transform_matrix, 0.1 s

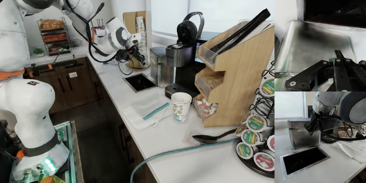R 625 305 155, 55 5 -83, -10 99 -1, 0. Camera 201 -553 482, 33 80 -49, 90 -43 -8
matrix: -0.829 -0.101 0.550 0.625 -0.092 0.995 0.045 0.305 -0.552 -0.013 -0.834 0.155; gripper: 0.000

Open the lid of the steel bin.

matrix: -0.761 -0.068 0.645 0.646 -0.052 0.998 0.043 0.306 -0.647 -0.001 -0.763 0.198
